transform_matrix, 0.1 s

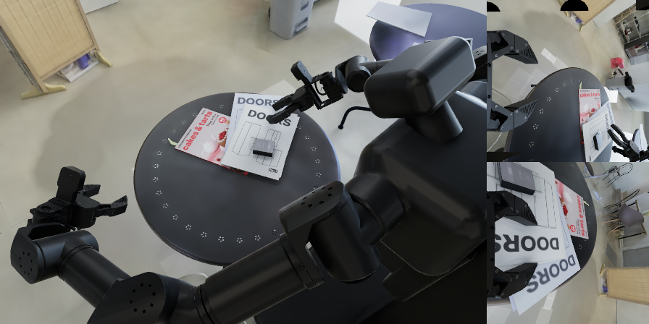R 529 -172 27, 56 49 -67, 49 -85 -21, 80. L 539 444 139, 41 -58 -71, -88 -46 -13, 76. Camera -59 484 981, 43 -38 -82, -66 -75 0
right matrix: 0.672 0.487 0.558 0.529 0.212 -0.848 0.485 -0.172 0.709 -0.208 -0.673 0.027; gripper: 0.080
left matrix: 0.251 -0.878 0.408 0.539 -0.674 -0.461 -0.577 0.444 0.694 -0.130 -0.708 0.139; gripper: 0.076

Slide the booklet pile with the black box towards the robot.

right matrix: 0.682 0.484 0.548 0.521 0.211 -0.848 0.486 -0.169 0.701 -0.216 -0.680 0.022
left matrix: 0.252 -0.878 0.408 0.539 -0.673 -0.461 -0.578 0.445 0.695 -0.129 -0.707 0.139
